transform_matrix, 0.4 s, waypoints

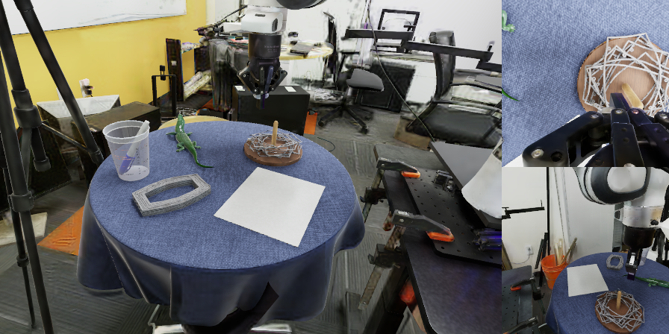R 523 -154 134, 0 0 -100, -78 -62 0, 0. Camera 413 556 378, 15 -84 -52, -98 -21 6
matrix: 0.620 -0.785 0.000 0.523 -0.785 -0.620 0.004 -0.154 -0.003 -0.003 -1.000 0.134; gripper: 0.000

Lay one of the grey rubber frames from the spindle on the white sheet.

matrix: 0.434 -0.901 0.001 0.521 -0.901 -0.434 0.004 -0.158 -0.003 -0.003 -1.000 0.134; gripper: 0.015
